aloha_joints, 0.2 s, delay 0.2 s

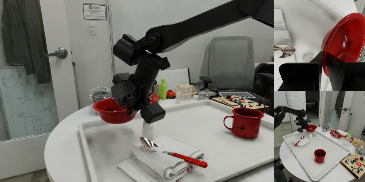R joints 28 136 119 -45 7 -75, 518 247 114, 47 11 -88, 86 17 48, 3. Camera 47 473 321, 85 -45 -26, -47 -88 -3
[0.484, 2.376, 2.074, -0.783, 0.124, -1.311, 0.04]

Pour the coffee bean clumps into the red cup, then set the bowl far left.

[0.485, 2.513, 2.136, -0.771, 0.117, -1.345, 0.00]
